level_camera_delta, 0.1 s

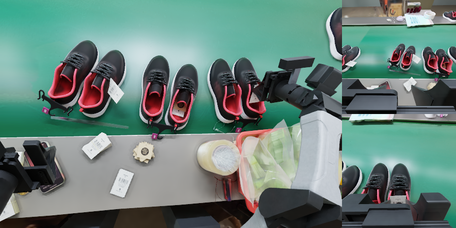R 422 577 209, -13 76 64, 98 1 18, 43. L -221 421 -7, -4 65 76, 100 2 3, 74. Camera 661, 15 97 19, 99 -16 0

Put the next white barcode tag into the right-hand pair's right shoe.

R501502498499501500496 L500500500500500500501
